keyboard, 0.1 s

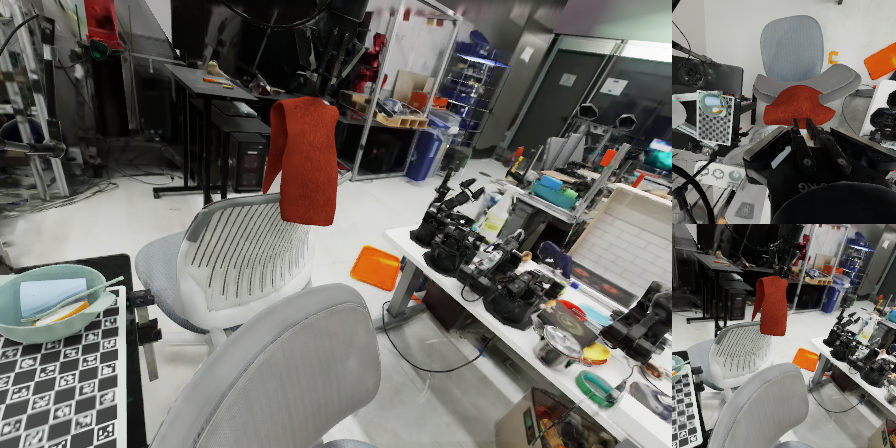R -19 57 566, -10 99 9, 74 2 67, 20. Camera 594, 11 48 87, 98 -22 0

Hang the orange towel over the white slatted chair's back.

> a1 f15 w1 i1 j1 x20
